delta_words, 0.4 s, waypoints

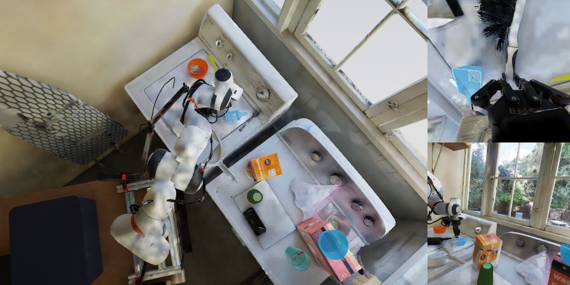R 76 1312 506, 10 99 4, -31 0 95, 26. Camera 1345, 1 98 20, 100 -1 0

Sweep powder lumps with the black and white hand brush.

R down 5 away 7 tipright 1 close 26
